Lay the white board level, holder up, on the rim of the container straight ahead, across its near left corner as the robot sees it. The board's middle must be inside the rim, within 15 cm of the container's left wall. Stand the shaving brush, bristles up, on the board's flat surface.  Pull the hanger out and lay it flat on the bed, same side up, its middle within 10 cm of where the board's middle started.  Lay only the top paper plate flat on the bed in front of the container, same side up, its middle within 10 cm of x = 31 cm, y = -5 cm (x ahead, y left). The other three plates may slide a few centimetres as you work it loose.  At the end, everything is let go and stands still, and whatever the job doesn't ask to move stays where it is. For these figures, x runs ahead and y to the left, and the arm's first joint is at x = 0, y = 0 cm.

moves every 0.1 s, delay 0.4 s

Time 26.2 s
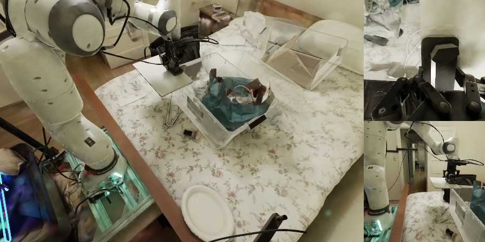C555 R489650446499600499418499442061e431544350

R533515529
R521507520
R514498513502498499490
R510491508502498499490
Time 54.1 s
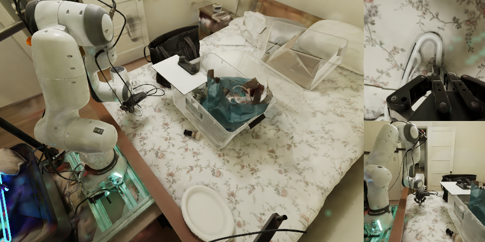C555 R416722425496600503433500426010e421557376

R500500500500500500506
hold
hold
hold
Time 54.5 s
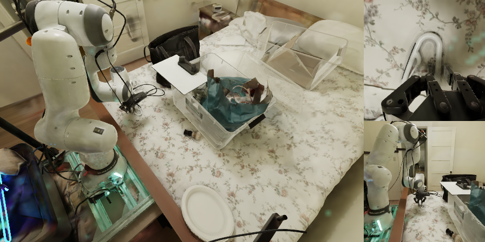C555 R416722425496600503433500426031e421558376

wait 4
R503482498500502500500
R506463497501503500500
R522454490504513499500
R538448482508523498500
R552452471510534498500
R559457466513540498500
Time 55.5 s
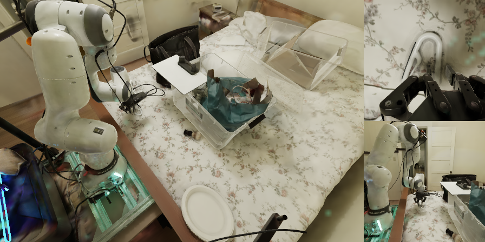C555 R416721425496600503433500426034e421557374

R561465465513543499500
R560471465513544500500
R558476467511544501500
R556480469510545502500
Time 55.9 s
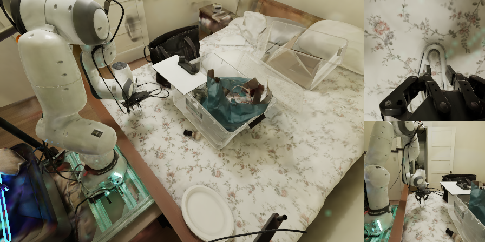C555 R426710423498599510418504443034e423549364

R553483471509545504504
R552486472509546505500
R551488472509546506506
R550491473508546506500
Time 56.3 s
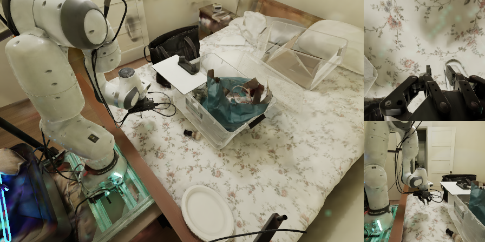C555 R445704412505598520402508483034e428544354

R549493473508546507500
R547494475507546508500
R547495475507547508505
R548497476507547509505
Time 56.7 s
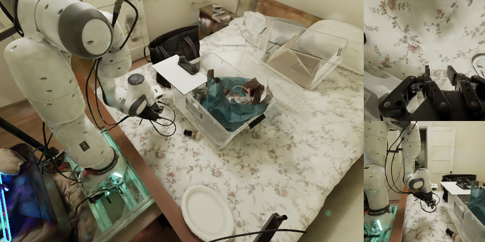C555 R461701403509597523405502531040e434543347

R549499478507546509505
R549502479506544510500
R548507480506543513500
R548511481505542515500
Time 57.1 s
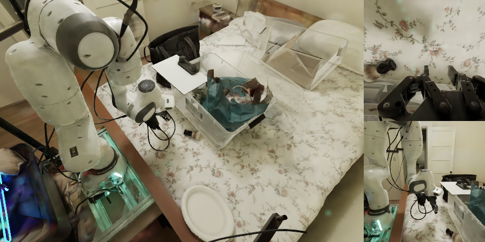C555 R475701394512596523430492571044e440543341

R548515483505541517505
R548519485505541519505
R547523488506541521506
R546526490507541522500
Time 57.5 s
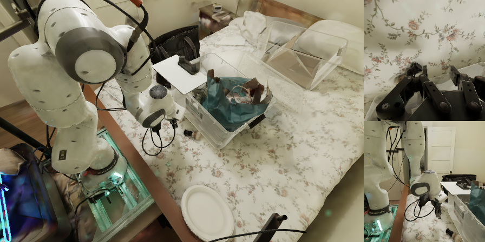C555 R490701385514596523470482594047e447545334

R532521497506530517500
R519514504504518511500
R507508509503509506500
R500503510501505504500
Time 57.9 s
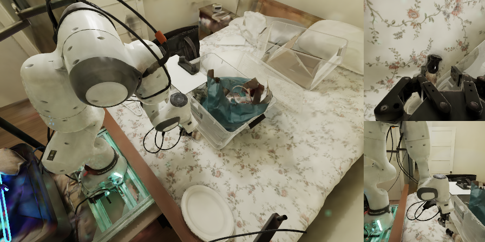C555 R503705377506597522513477596054e456549325

R499500507501503503500
R500499504500503502500
R501499503
hold
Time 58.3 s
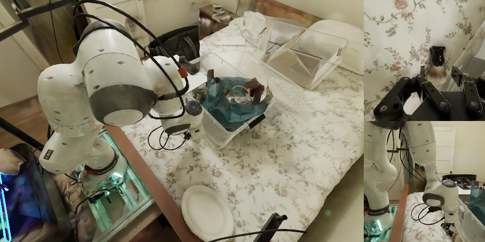C555 R510710376501597526533476591055e464554319

hold
hold
hold
hold
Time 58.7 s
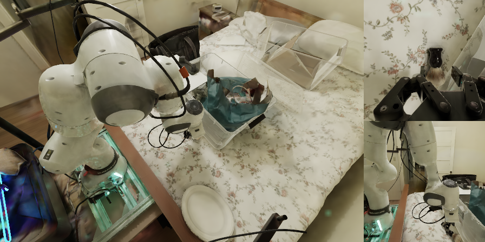C555 R510709378500596526536476590055e464554320

hold
R501501498
R501501497
R501501497
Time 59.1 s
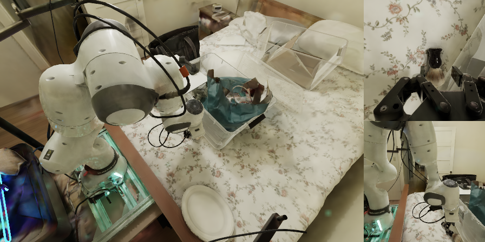C555 R510709378499596526536476590055e464554320

hold
hold
hold
hold
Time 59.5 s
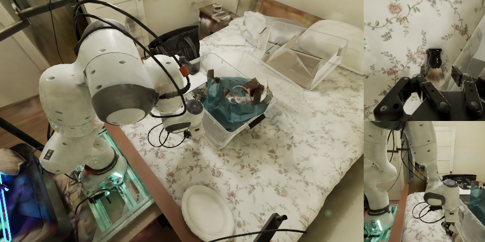C555 R510709378499597526536476590055e464554320

R502511504
R503521508
R503522509500499499500
R503525512
R503525511
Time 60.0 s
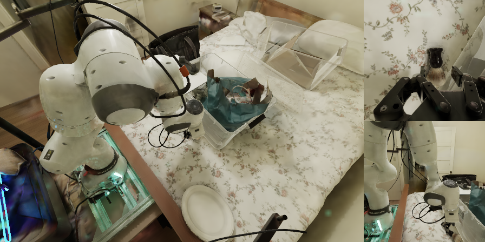C555 R510710377499597526536476590055e465555321

R503524509
R503522508
R503518507502501498500
R503515506502501498500
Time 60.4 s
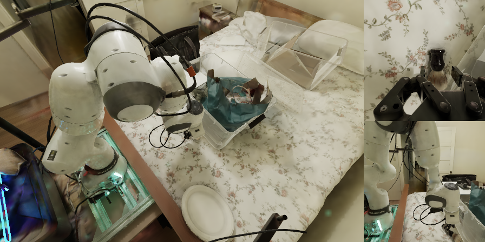C555 R510715379499597524535478591055e468557324

R502514506
R502512505
R502512505
R502511505
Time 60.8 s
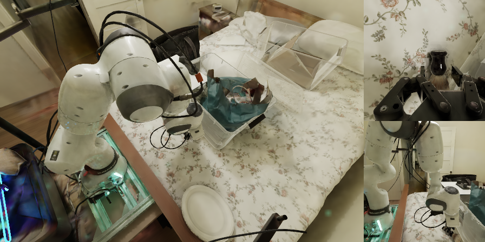C555 R510720380499597524535478591055e472561326

R501510504
R501509504
R501507503
R501505503
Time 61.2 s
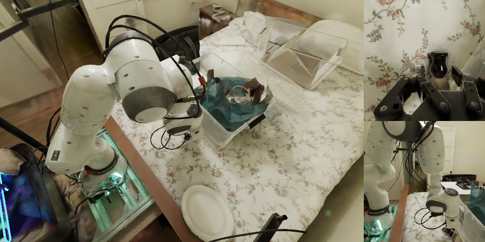C555 R510722381499597525535477591055e474564328

R501504503
R501504502
R500504502
R500504502
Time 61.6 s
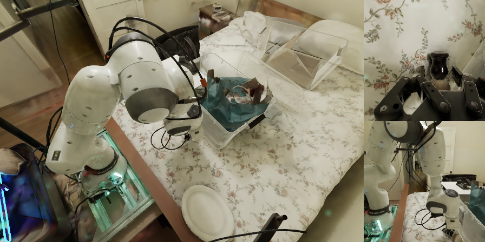C555 R510724382499597525535477591055e475565328

R499503501
hold
hold
hold
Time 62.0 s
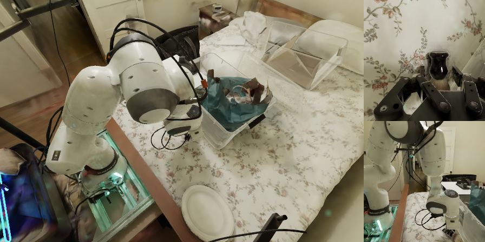C555 R511724382500597525535476590055e475566328

hold
hold
R500499500500500500460
R501499499500500500460
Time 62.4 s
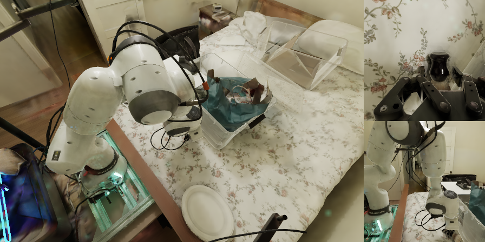C555 R511725382500597526535476590055e476567328

R501499499500500500460
R500499499500500500460
R500499499500500500464
R500499500500500500464
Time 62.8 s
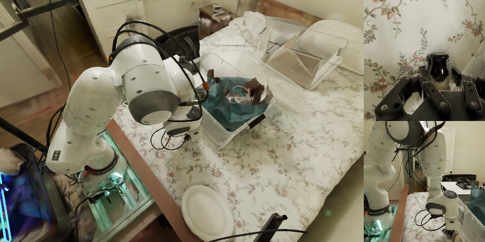C555 R511725382500597526535476590047e476567328

R500499500500500500464
hold
hold
hold
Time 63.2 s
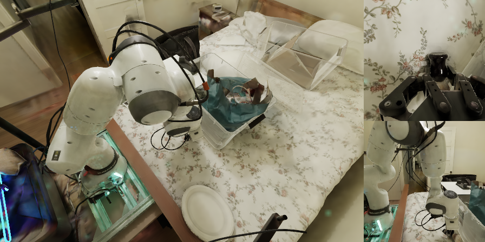C555 R511725382501597526535476590037e476566328

hold
R497481495499500501490
R495463490498500501490
R475449486490500506490
R453440481481499510490
R436434485473497510490
R428430491467494507490
R433429499466491500490
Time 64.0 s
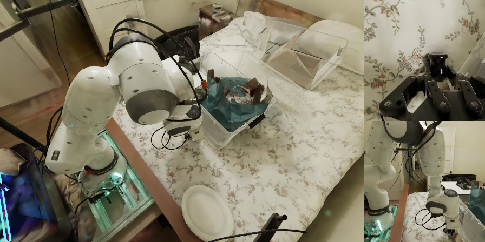C555 R511722382500597525536476590037e472563328

R442430502466488493490
R456436504469485486490
R466441506471483482490
R475445512475483479490
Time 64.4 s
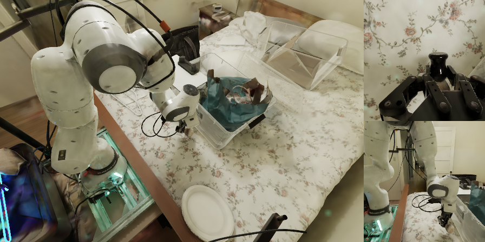C555 R496706380489599501532503595037e453548335

R481447518478482476490
R487447525482482474490
R490448529484482472490
R492448533488483470490
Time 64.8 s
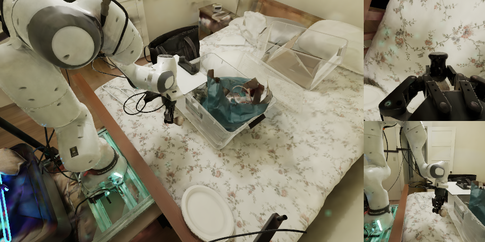C555 R482688383505595468520530593037e431540338

R494448536491484468490
R495449539495484468490
R497450542498484468490
R499453546502485468490
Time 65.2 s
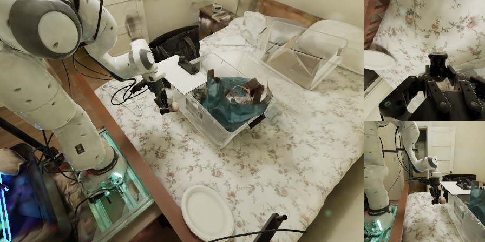C555 R479673390538581456513542590037e420538338

R500456549505485469490
R503464555509485471490
R505472560512485473490
R509485563516485477490
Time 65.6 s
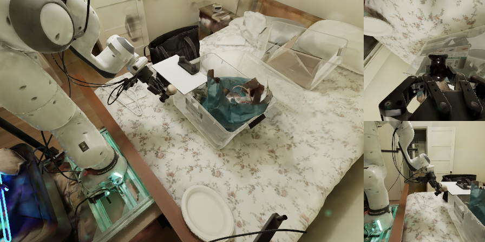C555 R479658403571560463513541590037e415538339

R511495565518485480490
R514505565519486484490
R515513565519486487490
R511515546513491492490
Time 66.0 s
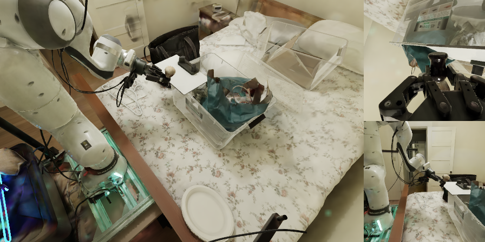C555 R481644419592536483508525597037e415539342

R505514527506497497490
R500510512
R497504506
R496501503
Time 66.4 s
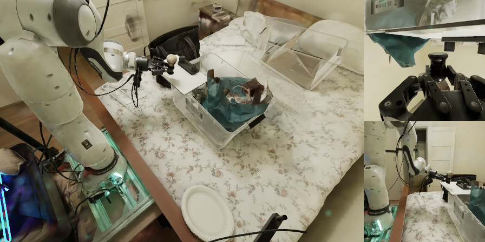C555 R486643438598519506493503600037e422542350

R497502501497501499490
R498503500497501499490
R499504500497501500490
R500503499
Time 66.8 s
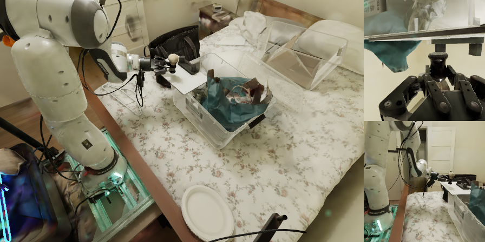C555 R488645442598518509491498600036e426544355

hold
hold
hold
hold
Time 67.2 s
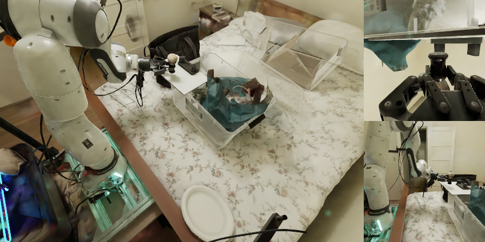C555 R487645443598517509491499600036e426545356

hold
hold
hold
hold
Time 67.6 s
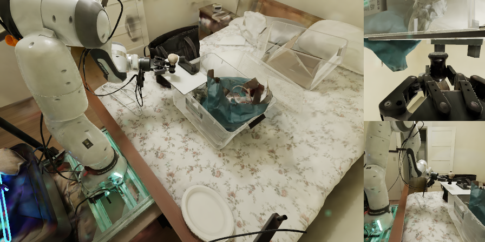C555 R487646443598517509491500600036e426545356

hold
R500502500
R500505500
R500506500
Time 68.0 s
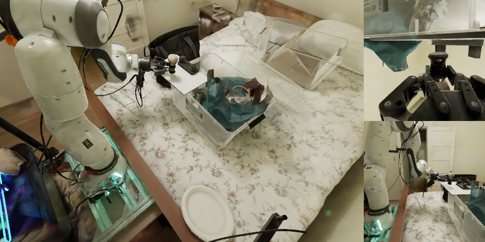C555 R487646442598518508492500600036e426545356

R500509500
R500511500
R500511500
R501512501
R501513501
R502512502
R502512503
R502512504
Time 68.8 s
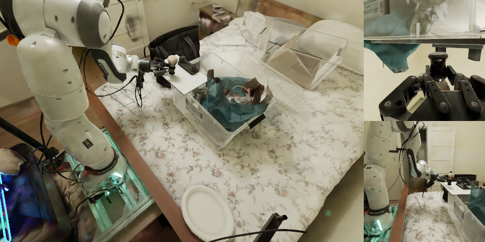C555 R487648442598518508492502600036e427546357

R502511504503499499490
R502512505503499499490
R502512505503498499490
R502511505502498499490
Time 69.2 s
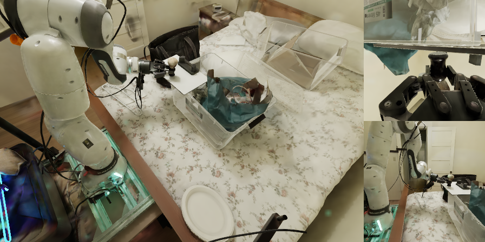C555 R487650441598518507493502600036e428547359

R502514505502498499490
R502517505502498500490
R502518505502498500490
R502521505502498501490
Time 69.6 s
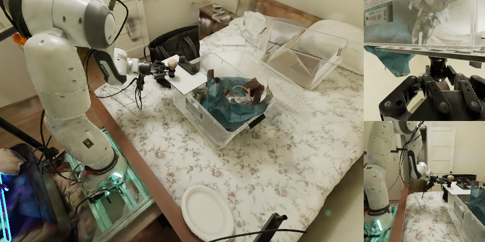C555 R486652441598518506493502600036e429548360

R502524505502498501490
R500500500500500500490
hold
hold
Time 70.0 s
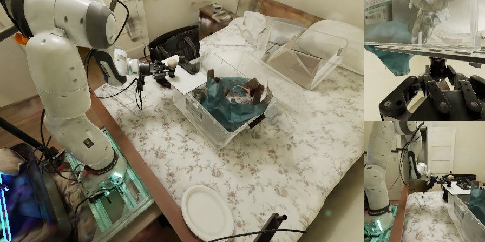C555 R486652441598516506493502600036e429548361

hold
R500500500500500500526
R500500500500500500526
R500500500500500500526
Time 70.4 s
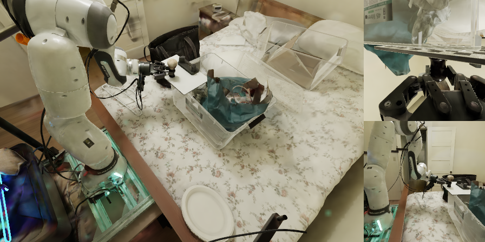C555 R486652441599515506494502600036e429549361

R500500500500500500519
R500500500500500500510
hold
hold
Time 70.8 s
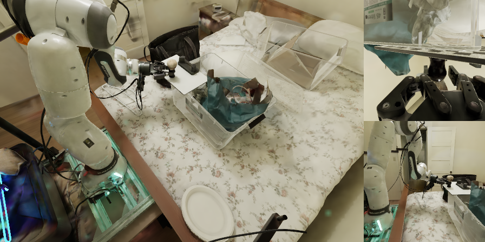C555 R486652441599516506494502600048e429549361

hold
hold
hold
hold
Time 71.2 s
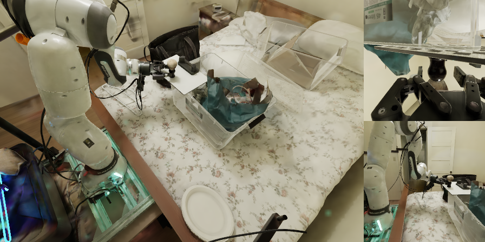C555 R486652441599516506494502600063e429548361

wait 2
R485496499
R469492498
R456488496
R449485494499499500500
R456489479492501501500
R466494464485503502500
R483503443476507505500
R496509428469509508500
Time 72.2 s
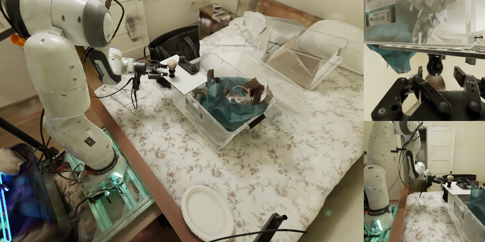C555 R478651441598517505494502600063e426548361

R508514421467512513500
R516518419467514518500
R524521421471517523500
R529522423475520526500
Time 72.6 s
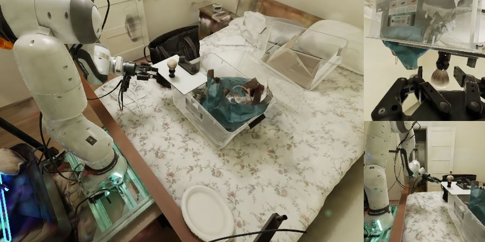C555 R468651431597522497499519598063e420545357

R533524426480522528500
R533525428484524530500
R533526430489525531500
R533526431494527532500
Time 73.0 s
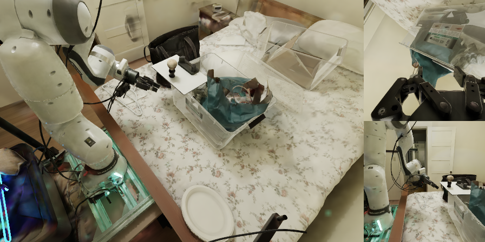C555 R471656407589534470509551586063e419542350

R533526432499528531500
R534525433503528531500
R535525435508529530500
R536525436511529528500
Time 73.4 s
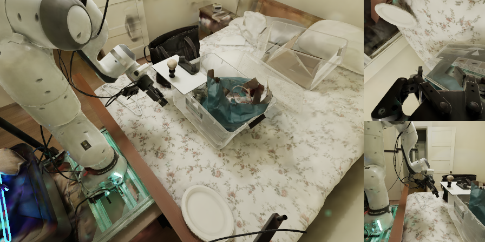C555 R480663385564550442512568572063e422540345

R538525435515530526500
R540527434518530524500
R545530433521528521500
R549534431522526519500
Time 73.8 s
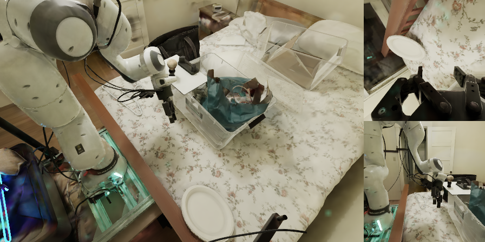C555 R490670364524567429512570570063e429540340

R554538431522520516500
R557542432522516513500
R559546438519506511494
R559549443517499510494
